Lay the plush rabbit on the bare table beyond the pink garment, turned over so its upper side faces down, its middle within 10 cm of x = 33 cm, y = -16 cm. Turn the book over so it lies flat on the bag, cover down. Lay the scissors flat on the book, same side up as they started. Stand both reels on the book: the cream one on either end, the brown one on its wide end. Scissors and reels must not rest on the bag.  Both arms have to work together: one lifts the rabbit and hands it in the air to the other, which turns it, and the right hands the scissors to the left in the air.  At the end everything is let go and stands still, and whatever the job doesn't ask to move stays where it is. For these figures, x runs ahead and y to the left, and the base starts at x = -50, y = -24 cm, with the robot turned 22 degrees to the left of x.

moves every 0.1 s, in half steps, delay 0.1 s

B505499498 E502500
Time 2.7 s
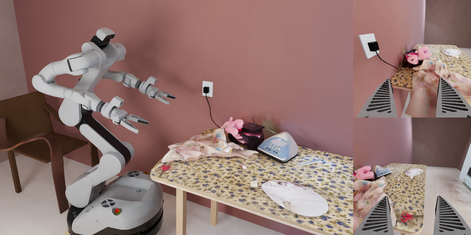C520 R456657648589535471469500405119e308610717 L492659775589537473470502405119e337605824 E500539

B510498496
B515497494
B518496493
B520495492
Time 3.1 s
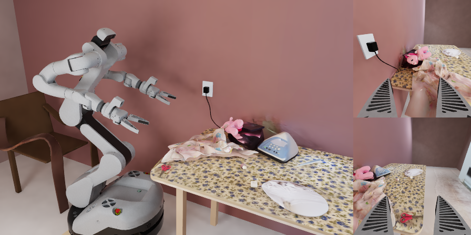C520 R457657647589535470468500405119e310610716 L495659773589537472469502405119e340605824 E500539

B521494492
B521494492
B521494492
B521494492
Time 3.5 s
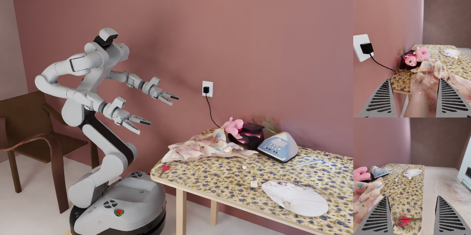C520 R459657644588535469467500406119e313610716 L499659770588537471468502405119e345605822 E500539

B521494491
B521494491
B521494492
B522494492
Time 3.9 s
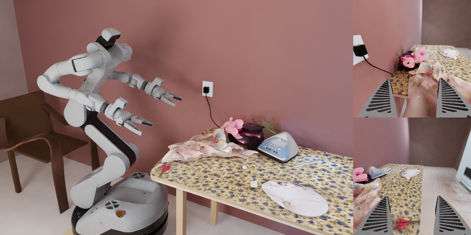C520 R462657640588535467465500406119e317610715 L504659766588537469466502406119e350605821 E500539

B522494492
B522494492
B521494492
B521494492
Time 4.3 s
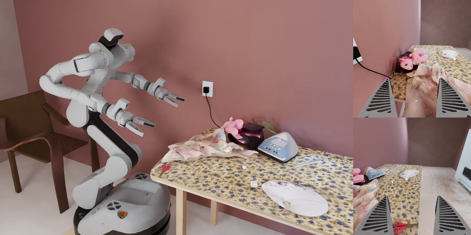C520 R465657637587535466464500407119e321610713 L508659761587537468465502406119e356605819 E500539

B521494492
B521494492
B521494492
B521494492
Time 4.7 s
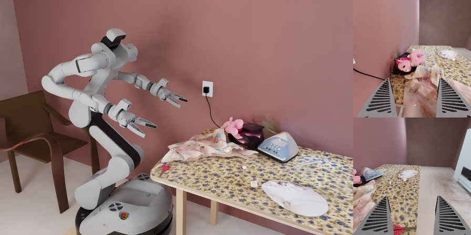C520 R467657633587535464462500407119e325610712 L513659757587537467463502407119e361605817 E500539

B522494492
B522494492
B522494492
B522494492
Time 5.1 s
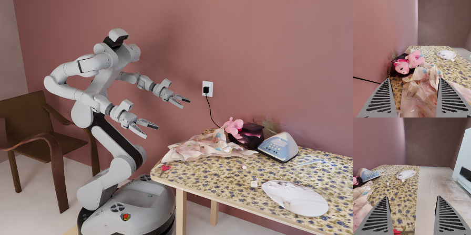C520 R470657629586535463461500408119e328610711 L518659753586537465462502408119e367605815 E500539

B521494492
B521494491
B521494491
B521494492
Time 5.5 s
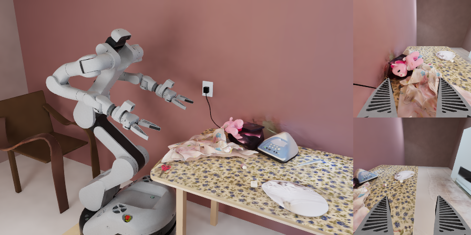C520 R473657625585535461459500409119e333610709 L523659748585537464460502408119e373605813 E500539

B521494492
B521494492
B522494492
B522494492
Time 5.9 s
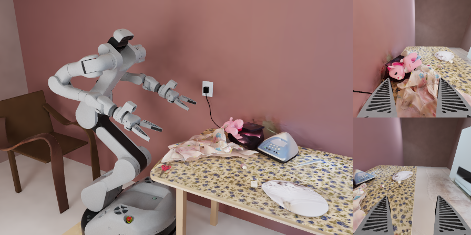C520 R475657621585535460457500410119e336610708 L527659743585537462459502409119e379605811 E500539

B522494492
B522494492
B521494492
B521494492
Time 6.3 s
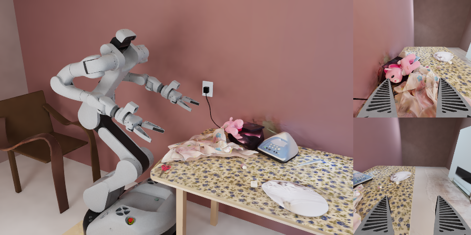C520 R477657618584535459456500410119e340610706 L531659738584537461457502410119e384605808 E500539

B521494492
B516495494
B512496496
B507498498
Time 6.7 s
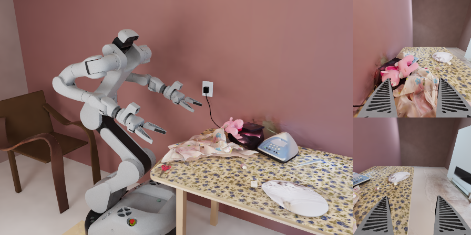C520 R479657614584535457455500411119e343610705 L535659734584537460456502410119e388605807 E500539

hold
hold
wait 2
L523498498504508505500
L544498495506514508500
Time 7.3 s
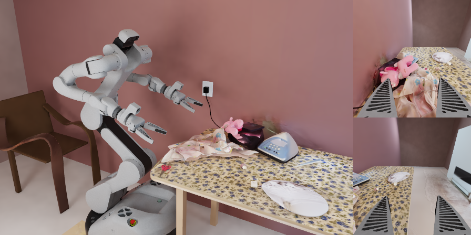C520 R480657614584535457455500411119e344610704 L537661735582540459454503411119e394610807 E500539

L580482482510524511484
L604480477514532515484
L624470472517536516484e791646548
L639466476518540518490e831576558
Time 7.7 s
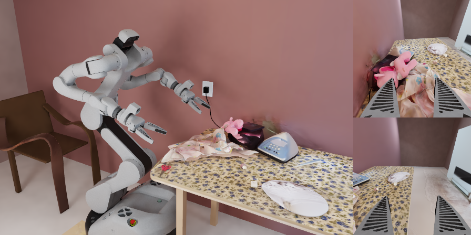C520 R480657614584535457455500411119e344610704 L550662732568552449439502421096e423626813 E500539

L649464487521540517485e826488562
L650460495522536514489e782406557
L641474497519532513487e718362540
L630490498517528512491
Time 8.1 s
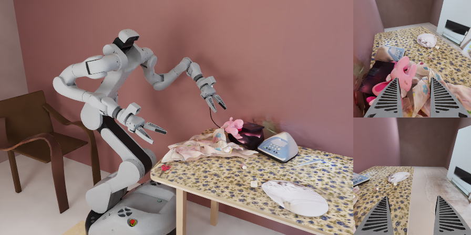C520 R480657614584535457455500411119e344610704 L572660728546566441421501438077e469625822 E500539

L606510499512516506495
L589522502506506499500
L556524496
L538510502e518482496
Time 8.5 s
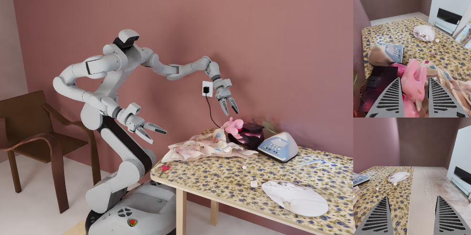C520 R480657614584535457455500411119e344610704 L590666726535573441415499448070e492607821 E500539

L518504500e505486502
L507500501
hold
hold
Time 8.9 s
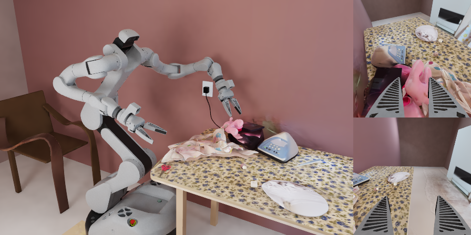C520 R480657614584535457455500411119e344610704 L593667726536573442415501448070e494606821 E500539

hold
L506514490500498500500
L514526482500496500500
L522534472
L530540466499496498500
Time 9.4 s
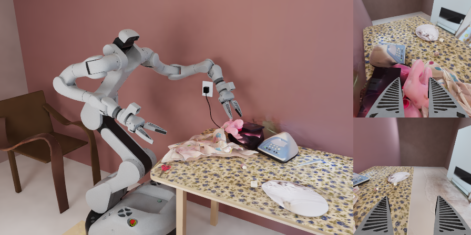C520 R480657614584535457455500411119e344610704 L594672723536573442415500447070e496608819 E500539

L532532469
L526526472
L520516482
L515506489
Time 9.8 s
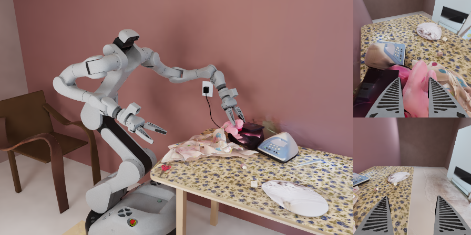C520 R480657614584535457455500411119e344610704 L599679717537572442416500446070e499612814 E500539

L507502497499498498460
L501502497500500500460
L491502495502500499460e498494505
L483500493502500499466
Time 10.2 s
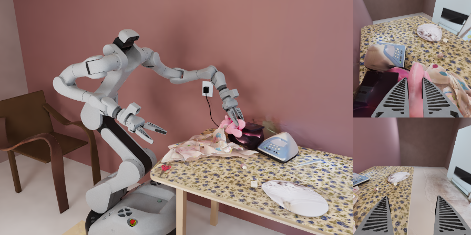C520 R480657614584535457455500411119e344610704 L600679716539572442417500445034e500613813 E500539

L477496489500500500468
L475492485501500502468
L481482487498502501469
L490468489496502497490
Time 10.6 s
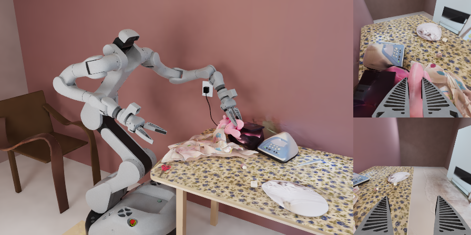C520 R480657614584535457455500411119e344610704 L596677714538572442417500445033e499613814 E500539

L493450490493500494490
L490436487491500495490
L481434474487494495490e481512507
L477430460482486495490e477536498
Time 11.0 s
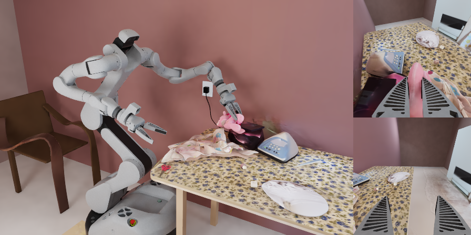C520 R480657614584535457455500411119e344610704 L596666712542567439418500443033e497614814 E500539

L468440451481482498490
L464444444479480499490
L467454449480484501490
L475460457484490499490e485548468
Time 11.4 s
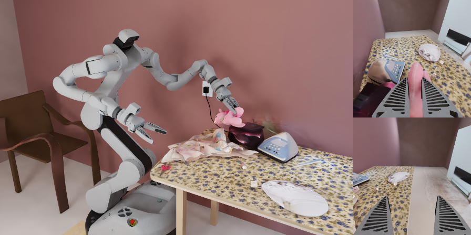C520 R480657614584535457455500411119e344610704 L592655704552559438426494433033e492626810 E500539

L486476476490494498490e494514492
L497490495
L497496499
L497494499
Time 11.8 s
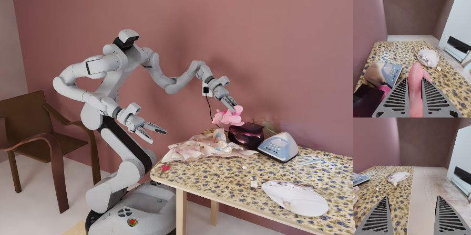C520 R480657614584535457455500411119e344610704 L590651700555555437429490430033e490631806 E500539

L498494496
L496496497
hold
hold
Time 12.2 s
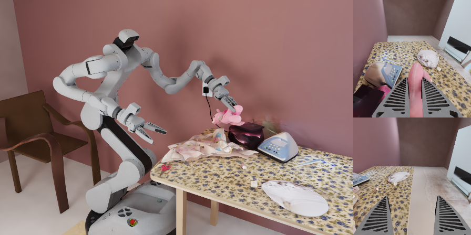C520 R480657614584535457455500411119e344610704 L589651700555555437429490430033e490631806 E500539

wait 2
R513498505489494496500 L501500493497500504490
R527498509480488494500 L499500485494500507490
R549496519464478489500 L504502476488496512490
R563494525453470485500 L502502466485496514490e510502489
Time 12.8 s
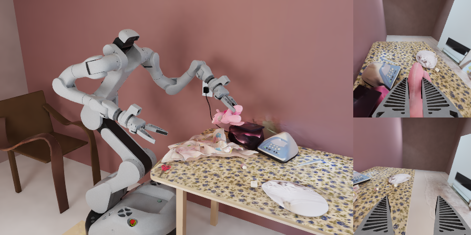C520 R484657615588525459461488409119e344614699 L589650697553554435430484430033e491632804 E500539

R570494531450468484492 L502502462483496515490e511496495
R570490526448468485492 L511504472485494514490
R568488523448468485493 L507502468483494515490
R568488523448468483500 L503500461482494518490
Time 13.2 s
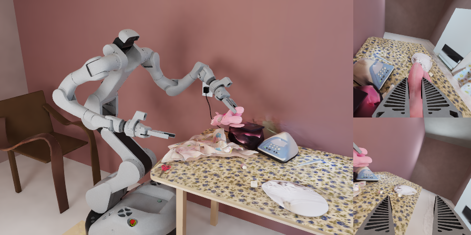C520 R496657620596507473478462410110e347626688 L589650690550551430434471431033e492634801 E500539

R568490523448468483495 L503500461482496518490e511492499
R569488520448468483500 L502500462483496515490e511482515
R569488520448470483495 L511506477485492514490
R568488521448470483500 L506510471484494517490
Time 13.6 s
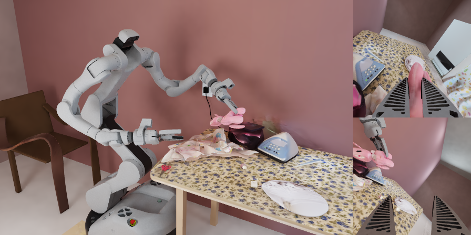C520 R509657626599490496491433427103e358641669 L589649682547547425440455434032e494634799 E500539

R568486523449468482494 L502508463484496517490e507500492
R569488525450468484500 L502502462484496517490e509496496
R568488523448468485495 L509504472485494516490
R566486522448468483500 L507504468483494515490
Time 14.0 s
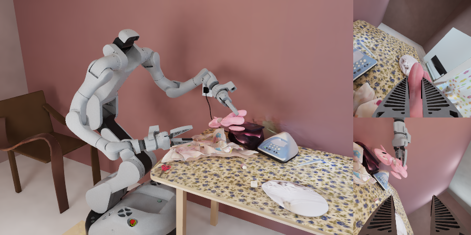C520 R524658632595484527496409459095e378650647 L589650674544543421449439439032e494636795 E500539

R567484519449468482495 L504502463483494515490
R569484518449470482500 L501502460484496517490
R572482521449470482494 L501502464485496514490
R576482524450470484500 L503502470486496513490
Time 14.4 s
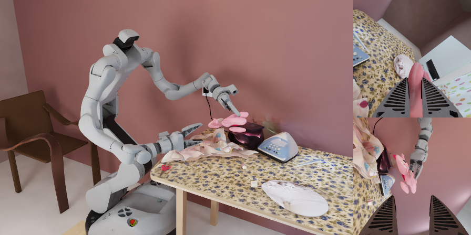C520 R536659638584489553491401493087e400649631 L589649667542537417458428446032e494639790 E500539

R580478528465480488500 L501504479489498510490
R582474536480490492500e576480477 L502504486494498505490
R561482535491496495500e546490494 L501506493
R540486519 L502510499
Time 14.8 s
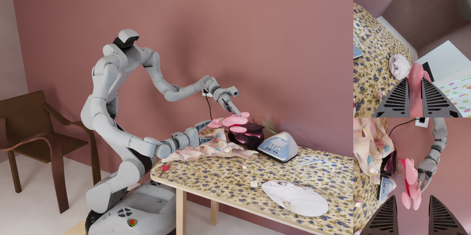C520 R550657645578495563486401509085e416646624 L589648663542534416461423450032e493641788 E500539

R519490511 L503510501
R507494506 L503510501
R503496501 L503510501
L503510501
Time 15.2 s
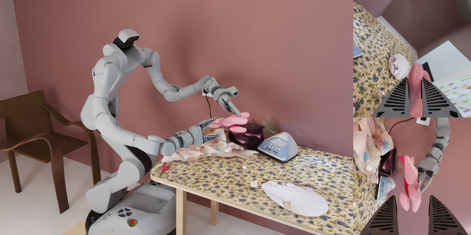C520 R553656646578495563486402510085e418646624 L589648663542534416461423450032e493641788 E500539

L503508501
L501504502
hold
hold
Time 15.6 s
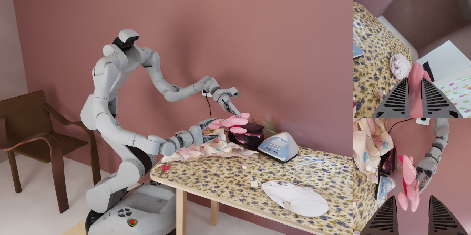C520 R553656646578494563485401509085e419646624 L589649664542535416462423449032e493641788 E500539

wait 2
R515500513
R531502527502500499500
R551498542
R563498550502502499500
R560494547
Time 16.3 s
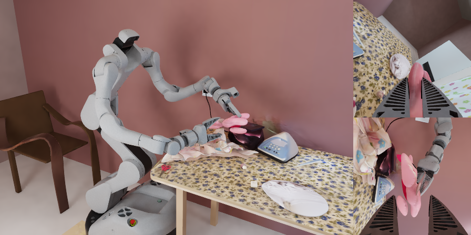C520 R560656653578493562485401507085e423646628 L589650664542535416462423449032e493641788 E500539

R551496542
R534498526
R523498516
R510502506498500501495
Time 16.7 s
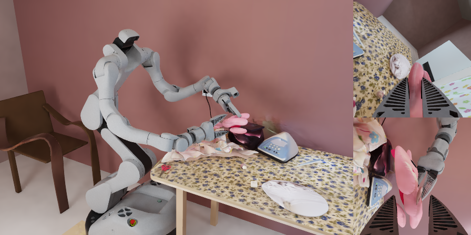C520 R569654660578492562485401506085e430647632 L589650664542535416462423449032e493641788 E500539

R504504503498500501495
R500504500497500499492
R500502500497500499492
R498504501498500501492
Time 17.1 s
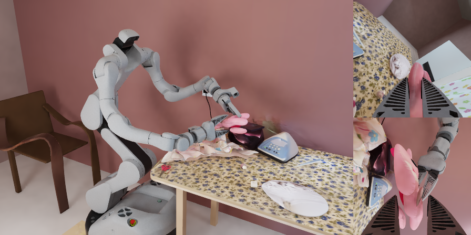C520 R570654660578492562485401507073e431646632 L589650664542535416462423449032e493641788 E500539

R498504501500498500492
R497502499500500500492
R498500501500500500492
R500500500500500500492
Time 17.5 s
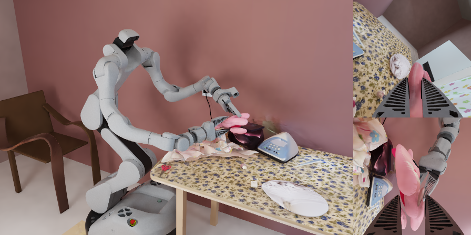C520 R570655660578493562485401508062e431646632 L589650664542535416462423449032e493641788 E500539

R499498498500500500492
R500498500500500500492
R500496500502500499492
R500496500502500499492
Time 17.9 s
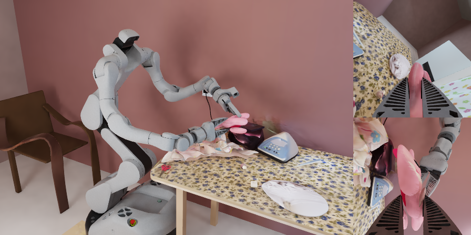C520 R570656660578493562486401508051e431646632 L589649663542534416462423449032e493641788 E500539

R500496500502500499492
R500496500502500499495
R500496500500500500495
R500496500499500498506
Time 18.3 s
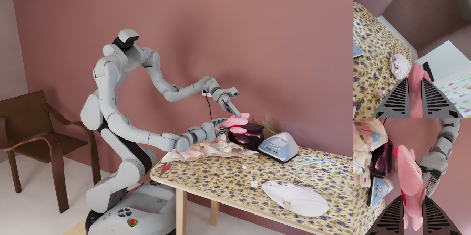C520 R570656660578493562486401508049e431646632 L589649663542534416462423449032e493641788 E500539

R500496500
hold
hold
L500502500501500502540
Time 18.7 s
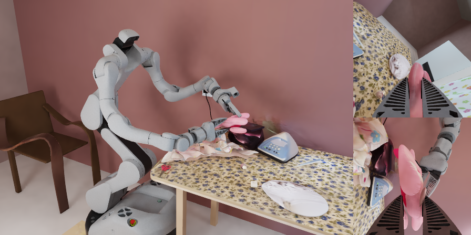C520 R570655660578493562485401508049e431646632 L589649663542534416462423450032e493641788 E500539

L500502500501500502540
L499502498500500500532
R502506499 L496500495500502500507
R500508500
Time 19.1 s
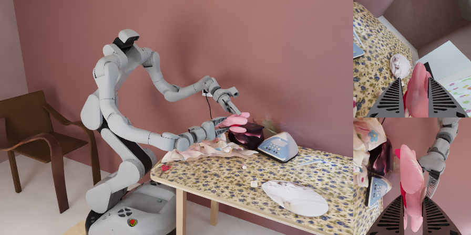C520 R570654660578492562484402507048e431646632 L589649664542535416462423449069e493641788 E500539

R500506500
R500506500
R500504500
hold
